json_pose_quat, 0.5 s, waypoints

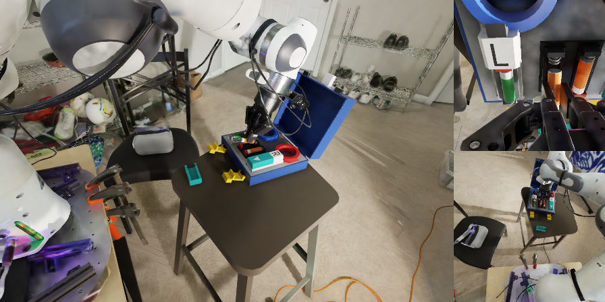R 596 -35 14, -37 4 -93, -16 -99 2, 14. Camera 223 -494 441, 41 65 -64, 86 -52 3
{"arm": {"position": [0.596, -0.035, 0.014], "rotation": [0.007, -0.979, 0.080, 0.187], "gripper": 0.014}}

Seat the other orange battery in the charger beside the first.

{"arm": {"position": [0.597, -0.034, 0.014], "rotation": [0.009, -0.979, 0.075, 0.189], "gripper": 0.000}}
